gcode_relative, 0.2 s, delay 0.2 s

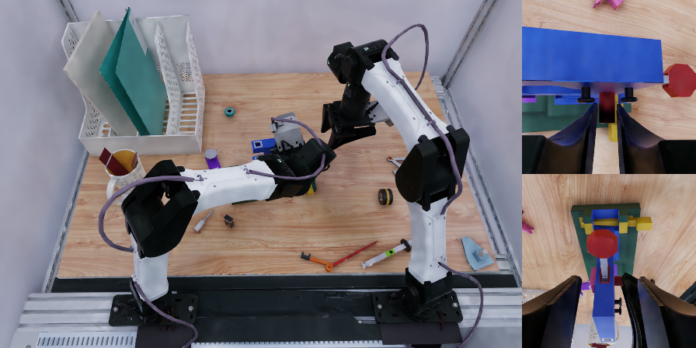R 370 -120 180, 1 1 -100, -99 -14 -1, 52. L 333 -36 131, 85 -3 -53, 13 -96 26, 13. Camera -200 51 920, 53 0 -85, -1 -100 -1

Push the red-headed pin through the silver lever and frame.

T2 G91 G1 X-0.6 Y0.1 Z-1.0 A0.1 B0.0 C-0.1 S31.2
